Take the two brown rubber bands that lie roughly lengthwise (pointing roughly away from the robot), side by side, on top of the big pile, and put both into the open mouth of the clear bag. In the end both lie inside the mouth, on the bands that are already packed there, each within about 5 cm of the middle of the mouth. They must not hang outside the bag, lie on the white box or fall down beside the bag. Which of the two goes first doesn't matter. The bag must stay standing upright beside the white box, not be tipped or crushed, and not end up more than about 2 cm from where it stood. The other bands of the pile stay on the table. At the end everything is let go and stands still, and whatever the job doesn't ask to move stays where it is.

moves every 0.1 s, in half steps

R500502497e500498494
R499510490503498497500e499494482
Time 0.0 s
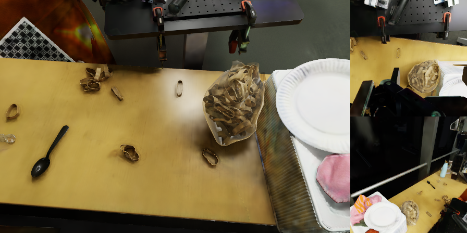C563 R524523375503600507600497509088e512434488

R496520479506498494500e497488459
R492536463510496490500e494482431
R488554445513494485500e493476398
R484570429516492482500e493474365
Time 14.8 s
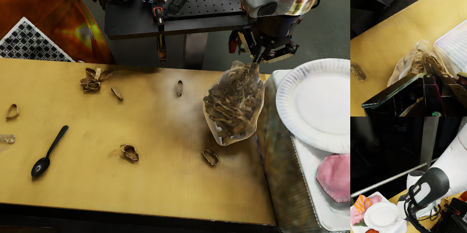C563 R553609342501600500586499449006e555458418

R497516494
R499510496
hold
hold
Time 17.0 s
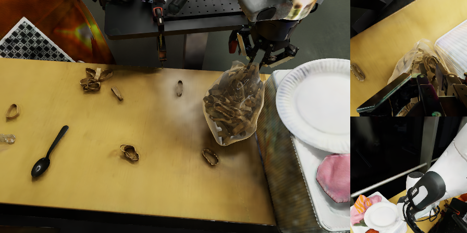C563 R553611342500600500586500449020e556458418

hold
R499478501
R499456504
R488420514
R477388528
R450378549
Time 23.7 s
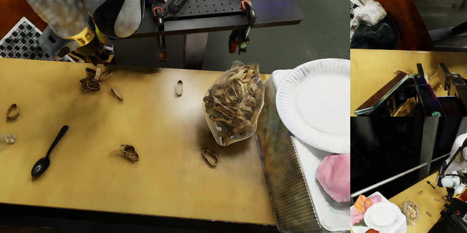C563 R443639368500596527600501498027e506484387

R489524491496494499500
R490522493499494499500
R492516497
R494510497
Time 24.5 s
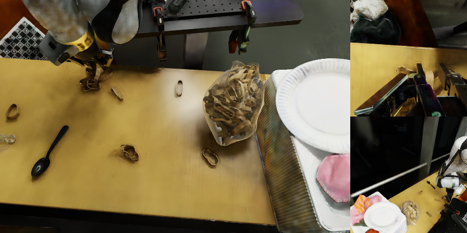C563 R442642367500597526600500501027e504487386

R503494503
R503494503
R503494503
R503494503
R503494503
R503494503
R503494503500500500474
R503494503500500500474
R503494503500500500474
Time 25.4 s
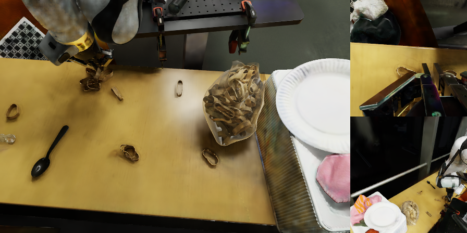C563 R442642367500597526600500501010e504487386

R503494503500500500488
R503494503500500500493
R501494504500500500493
R501496504500500500493
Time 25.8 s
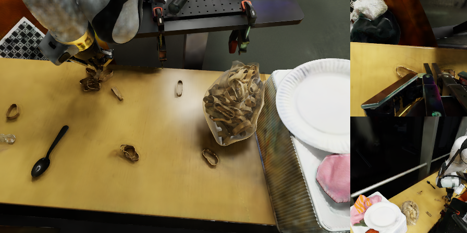C563 R442642367500597526600500501007e504487386

R500496503
hold
hold
hold
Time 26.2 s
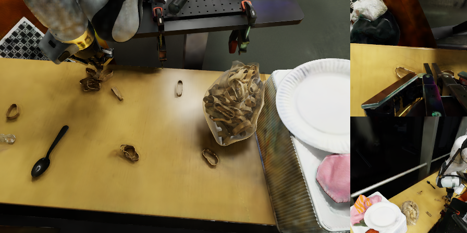C563 R442641367500597526600500501007e504486386

R499482499
R500460494
R512422489
R526392486
R551368484501502499493
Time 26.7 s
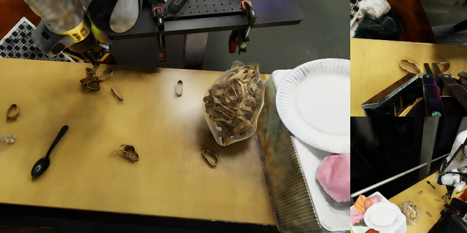C563 R442632364498597524600501502007e508479389

R570358486501504499493
R592362489501512499493
R603370492499516499493
R613384494496520501493
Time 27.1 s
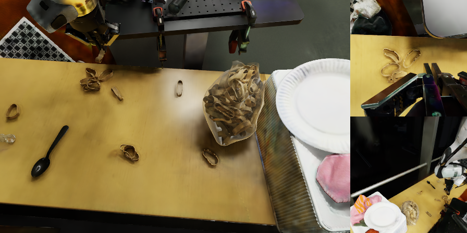C563 R455612360500598522600500498007e518464398

R617394495494524503493
R625404494494526503493
R627410491493528504493
R630416488491530503493
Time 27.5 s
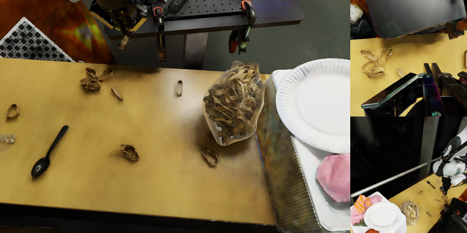C563 R475599359502598517599501485007e526451411

R630420485490530504493
R629424484487530504493
R628428480486530505493
R631436477484530507493
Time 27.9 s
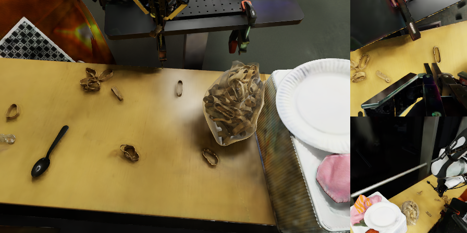C563 R497590358502599513596501471007e530442424

R633442474483530505493
R636452471483530505493
R636460469484528504493
R635472467486526505493
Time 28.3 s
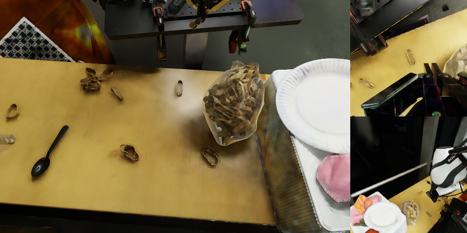C563 R520585357502600507591501458007e530437434

R634484463486524505494
R631498457487518507494
R634512454489516505494
R626532443491512505494
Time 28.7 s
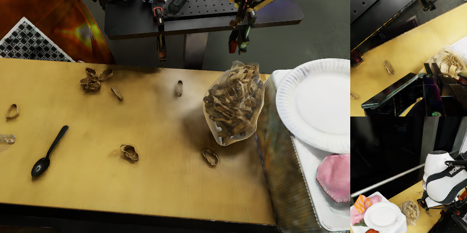C563 R542586357504600503588498452007e535438436

R614550429493510507494
R579564418494508511494
R547574413496506513494
R517560423497506511494
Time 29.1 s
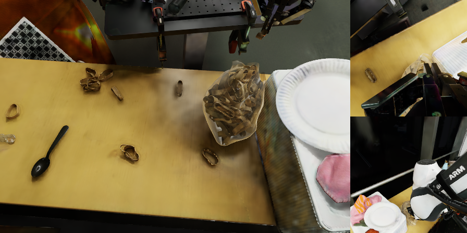C563 R556591354503600502587498451007e545443433

R503542434497506508494
R501522446496504504494
R505508453
R509504458
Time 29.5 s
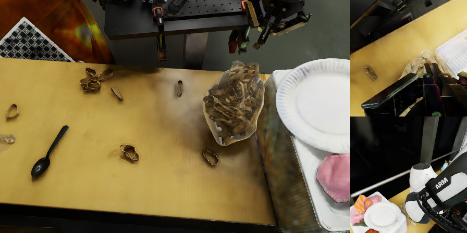C563 R555596351500600501586501450007e551447430

R511502459
R508504465
R505506473
R503508486
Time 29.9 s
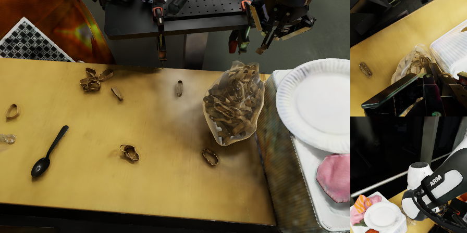C563 R556596346500600500586500449007e551448428

R501506496
hold
hold
R500496503
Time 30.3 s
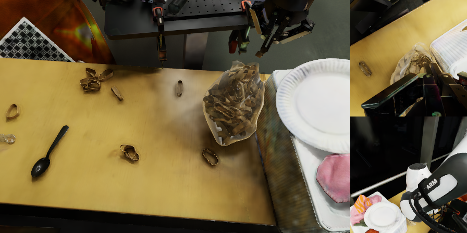C563 R556597345499600500586501449006e553449427

R500494503
R500494503
R500494503
R500494503
R500494503
R500494503
R500494503
R495512491
R490526484
R485538478
R484546474
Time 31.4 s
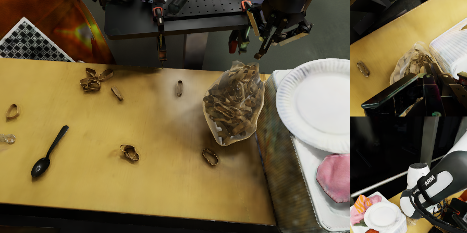C563 R555598344502600500586499449006e552450426

R486544477
R492546480
R495544483
R497544486
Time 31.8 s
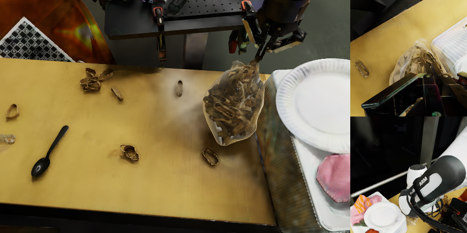C563 R553601343502600501586499449006e553453423

R496542484
R493542484
R493540484
R493538484
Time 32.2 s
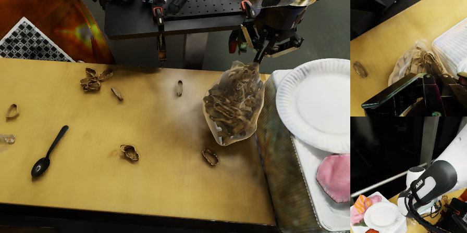C563 R553604342502600501586499449006e554455421

R495532486
R496526487
R496524490
R496522490
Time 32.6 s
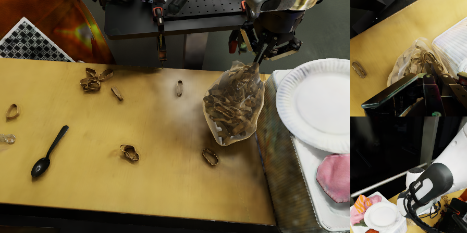C563 R553606341501600501586499449006e555456420

R496520493
R497514494
R499508496
hold
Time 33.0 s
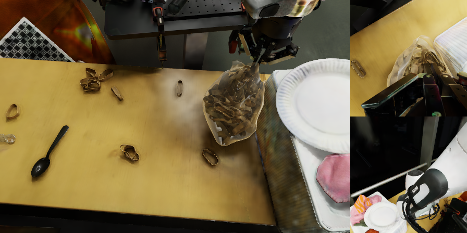C563 R552609341499600500586500449006e556458418

hold
R501494501
R500494503
R500496503
R500496503
R500496503
R500496503
R500496503
R500496503
R500496503501500499514
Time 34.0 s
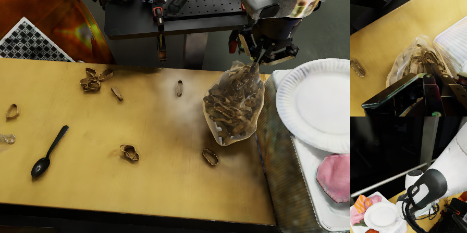C563 R552609340499600500586500449006e556458418

R500496503501500499514
R501496504501500499514
R503496503501500499505
R503496503
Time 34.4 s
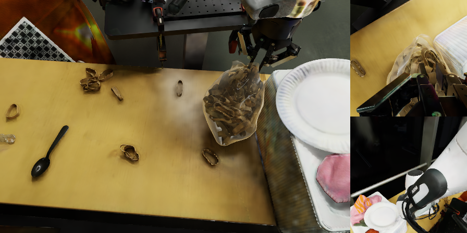C563 R552608340499600500586500449020e556458418

R503496503
R501496504
R500498506
R500500506
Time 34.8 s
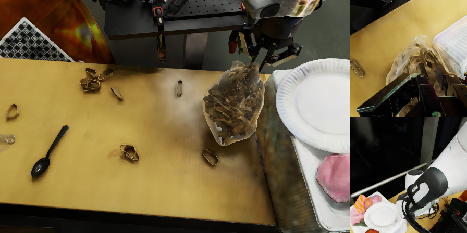C563 R553608340500600500586500449020e556458418

R499500504
R499500504
R500478506
R501456507
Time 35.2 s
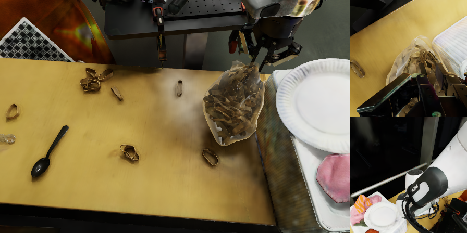C563 R553608340500600500586500449020e556458418

R501414510
R501382516
R501358518
R504348521
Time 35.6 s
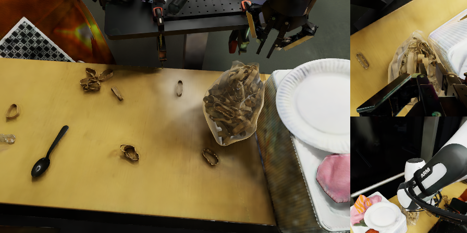C563 R553594339501600500587499450020e552450425

R504364521
R501386518
R500430514
R497466508499504504500
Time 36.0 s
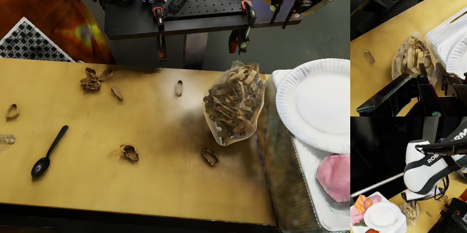C563 R554575341504600501586498450020e540440435

R496490504497502506500
R494500500496502510500
R496500496496502510500
R497496491496502510500
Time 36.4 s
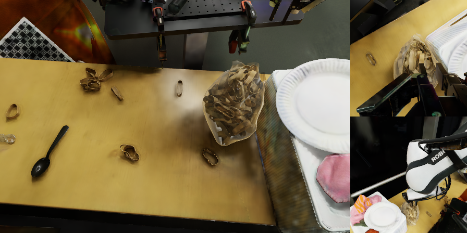C563 R554575343503600502586499450020e539439436

R499496490496502507500
R497498489496502504500
R496500490
R496500493
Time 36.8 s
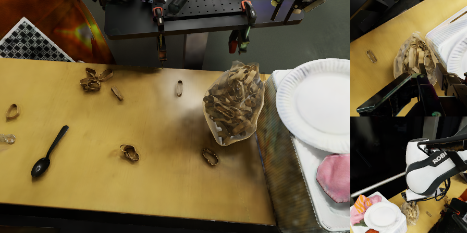C563 R554574342501600500586499449020e539439436

R496502496
hold
hold
hold
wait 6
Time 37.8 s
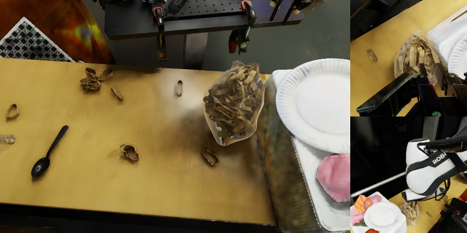C563 R553574342501600500586500449020e539439436

hold
hold
hold
hold
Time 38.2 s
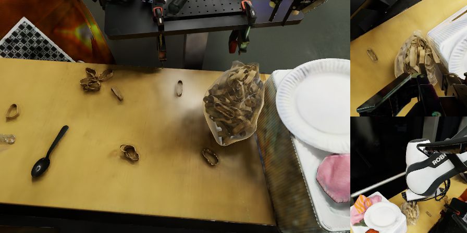C563 R553574342500600500586500449020e540439436

done
